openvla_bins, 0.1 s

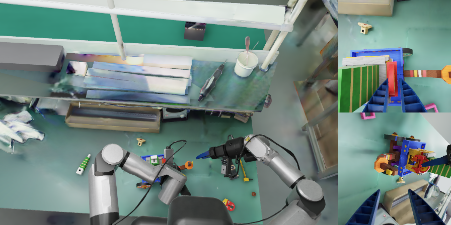R 159 219 1155, -72 35 60, -67 -13 -73, 47. L -18 265 1163, -12 -7 99, 99 -3 11, 17. Camera 1356, 2 -45 -89

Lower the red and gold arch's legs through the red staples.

128 128 128 128 128 128 120 127 128 128 128 127 128 57
